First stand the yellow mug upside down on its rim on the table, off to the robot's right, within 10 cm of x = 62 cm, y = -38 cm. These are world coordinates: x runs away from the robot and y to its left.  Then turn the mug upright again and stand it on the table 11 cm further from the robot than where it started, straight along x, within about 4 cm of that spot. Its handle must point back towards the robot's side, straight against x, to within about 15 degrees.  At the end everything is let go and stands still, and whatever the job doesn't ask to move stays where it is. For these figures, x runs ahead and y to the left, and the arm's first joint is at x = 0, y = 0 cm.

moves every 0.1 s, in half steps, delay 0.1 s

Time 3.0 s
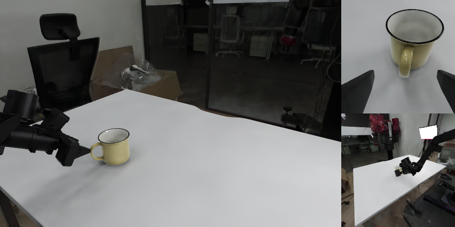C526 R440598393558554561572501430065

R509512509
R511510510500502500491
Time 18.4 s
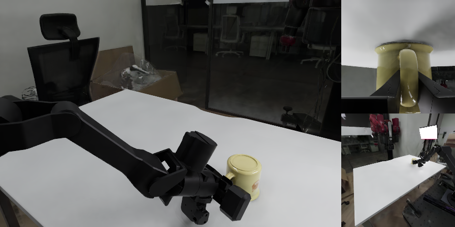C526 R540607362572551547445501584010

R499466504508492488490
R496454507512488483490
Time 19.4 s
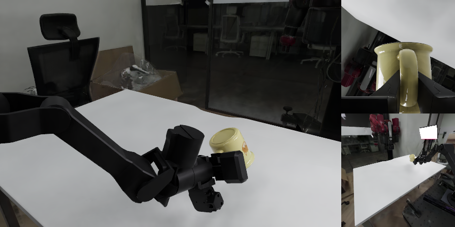C526 R536594366572529563434555551010

R502490501417472420491
R502492501417472420491
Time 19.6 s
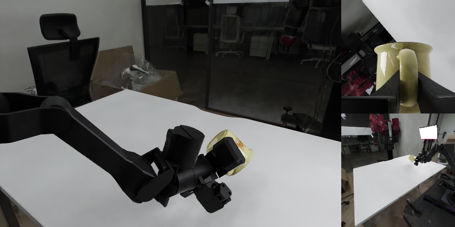C526 R536594366572528563448582523010

R502490501417472420491
R502492501451482452491
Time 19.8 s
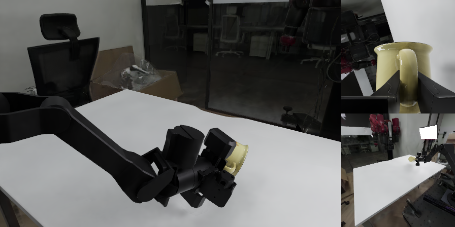C526 R536594366572527564471595492010

R502490501485494482491
R502492501
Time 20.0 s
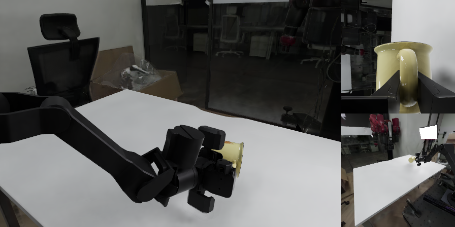C526 R536594366571527565486596476010

R502492501
R502492501
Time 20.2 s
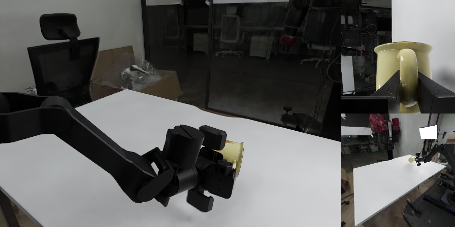C526 R536594366571526565485596477010

R502494501
R502494501
R500494500
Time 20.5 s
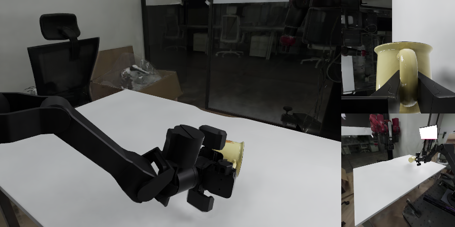C526 R536594366571526565485596477010

R500496500
hold
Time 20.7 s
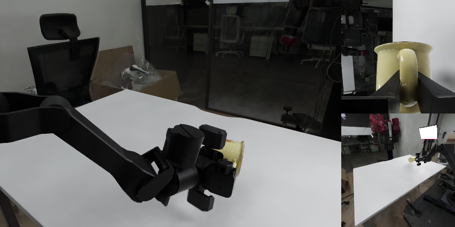C526 R537594366571526565486596478010

hold
hold
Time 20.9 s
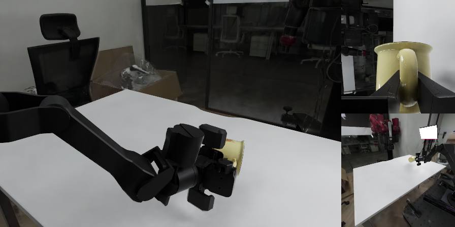C526 R537593366571525565486596478010

R494500519498498499491
R468502570496492494491
R432502635494486487491
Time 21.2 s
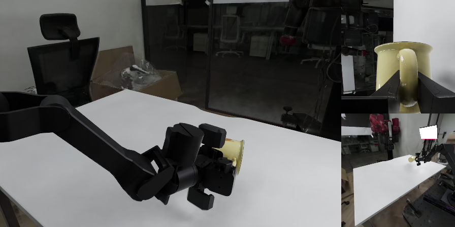C526 R536593369571525565487596477010

R391504687493480483491
R355504713494476479491
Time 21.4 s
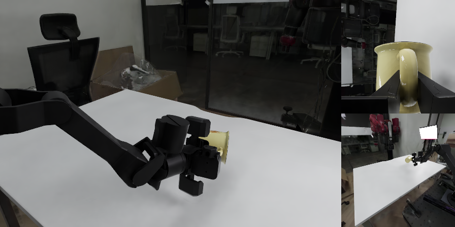C526 R528594384569524569493596474010

R331502711497476478491
R317502690499478478491
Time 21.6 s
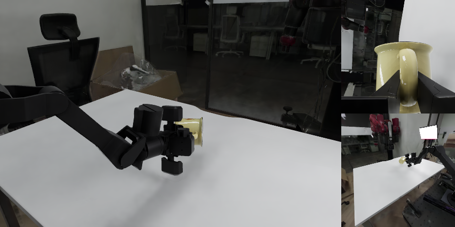C526 R512594406563520575503596471010

R322500656500480481491
R353498611501484485491
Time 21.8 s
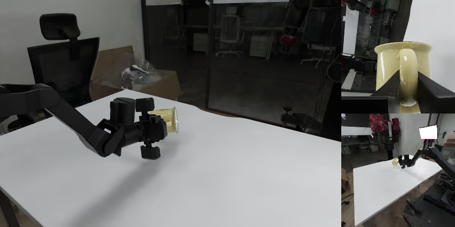C526 R493594424558516580513595471010

R407500564501490492491
R465502522
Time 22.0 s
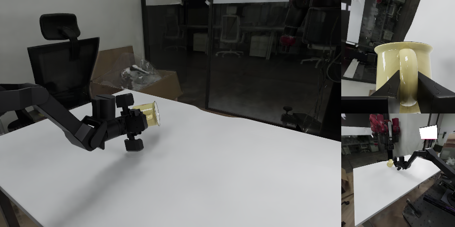C526 R479594434554514583519594472010

hold
R504498499
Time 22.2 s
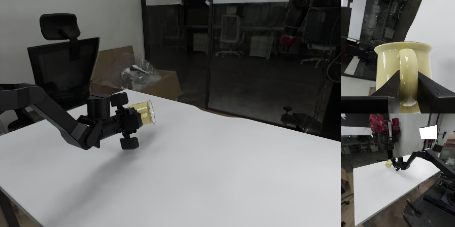C526 R477594436553513584520594472010

hold
hold
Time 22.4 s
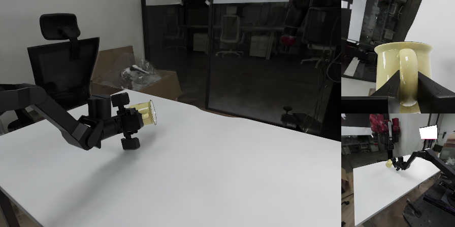C526 R478594436554513583520594472010

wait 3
R500500500473496460491
R500500500449492420491
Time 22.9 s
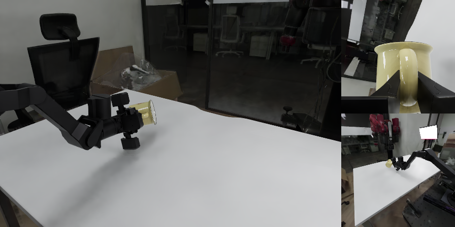C526 R478594436554513583523593471010

R500502500434488400491
R500500500435488403491
